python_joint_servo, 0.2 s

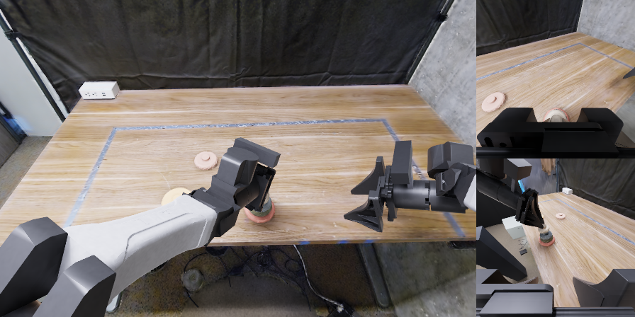R joints -18 87 56 -38 -59 -65, 327 -223 121, 44 76 -48, 87 -50 0, 74. L joints -34 97 56 9 0 0, 381 -8 104, 71 -48 -53, -56 -83 0, 23. Camera 15 49 626, 68 -2 -73, -4 -100 -1
right.servo_j([-0.306, 1.527, 0.984, -0.655, -1.031, -1.140])
right.gripper.move(0.074)
left.servo_j([-0.594, 1.685, 0.982, 0.151, 0.001, 0.001])
left.gripper.move(0.023)

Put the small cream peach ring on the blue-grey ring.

left.servo_j([-0.598, 1.714, 1.000, 0.150, -0.002, -0.005])
left.gripper.move(0.000)
